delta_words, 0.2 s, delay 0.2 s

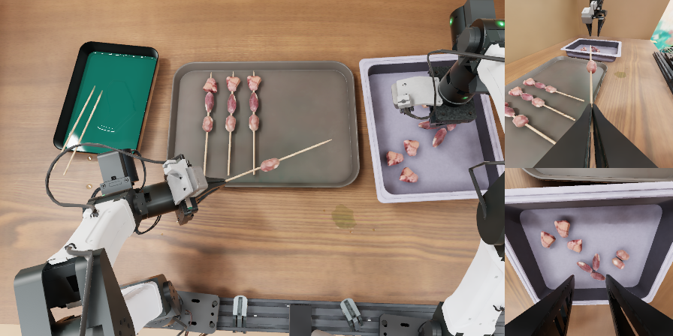R 319 767 348, -1 100 0, -2 0 100, 43. L -96 778 215, 88 34 33, 36 -1 -93, 3. Camera 880, -4 95 30, 100 4 0

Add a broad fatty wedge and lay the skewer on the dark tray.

R right 23 down 32 away 15 tipright 1 open 1 L right 0 close 3
